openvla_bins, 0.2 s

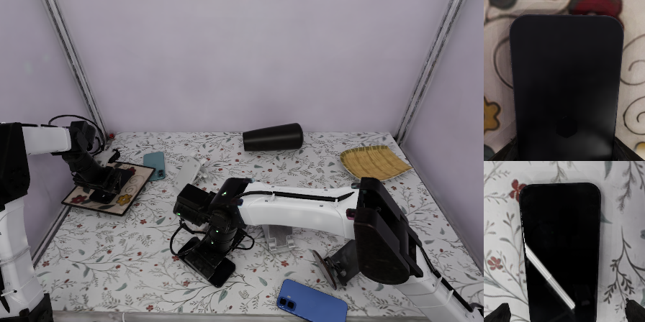R -66 230 689, -18 64 75, 61 -53 60, 94. L -422 86 899, 8 57 82, 97 15 -20, 72. Camera 668, -1 -76 -65

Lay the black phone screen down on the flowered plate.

128 128 128 128 128 128 254 128 128 128 128 128 128 82
